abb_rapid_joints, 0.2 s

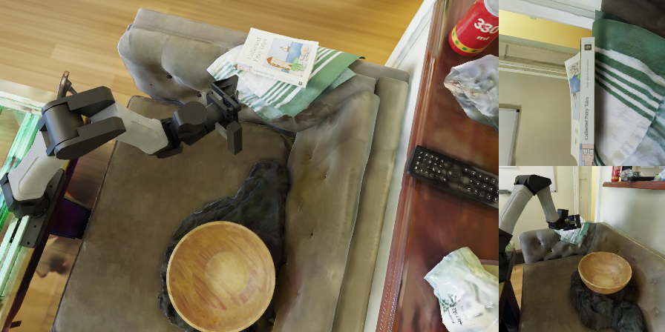R joints 39 136 63 60 -16 73, 381 415 52, 56 80 -21, 7 -30 -95, 50. Camera 541 -33 1023, -7 25 -97, 97 25 0
MoveAbsJ [38.5,135.6,63.0,59.7,-16.1,73.2], vmax, fine, tool0;
g_MoveTo 50.0;

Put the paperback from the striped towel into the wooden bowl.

MoveAbsJ [38.8,136.9,65.3,58.5,-15.7,73.4], vmax, fine, tool0;
g_MoveTo 51.2;
